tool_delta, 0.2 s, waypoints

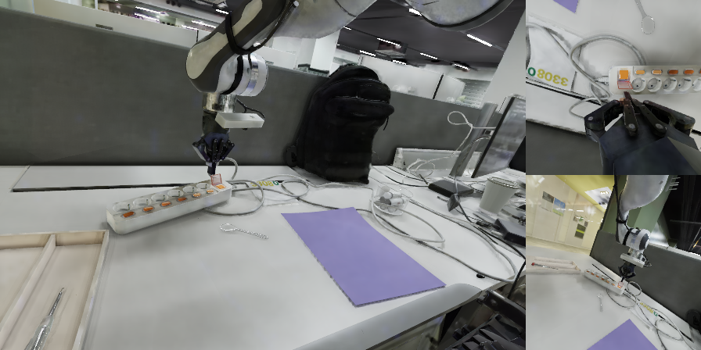R -97 278 688, 1 100 -2, -69 -1 -73, 0. Camera 361, 7 36 93, 98 -18 0

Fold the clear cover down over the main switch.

R521498504501498500499
